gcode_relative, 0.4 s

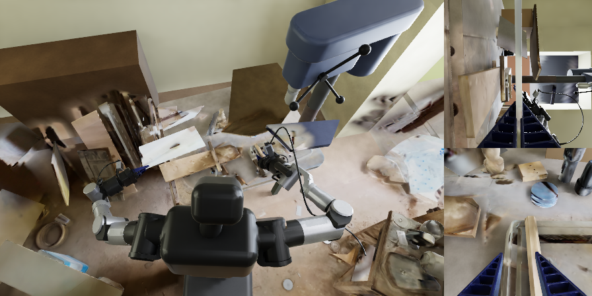R 484 -238 87, 72 42 -55, 49 -87 -1, 41. L 378 369 113, 63 -78 0, 1 0 100, 6. Camera -139 -45 1315, 47 2 -88, 3 -100 0

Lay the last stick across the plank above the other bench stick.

T1 G91 G1 X2.3 Y-12.2 Z0.9 A-0.1 B-0.1 C0.1 S41.5
T2 G91 G1 X0.0 Y0.0 Z0.0 A0.0 B0.0 C0.0 S0.0
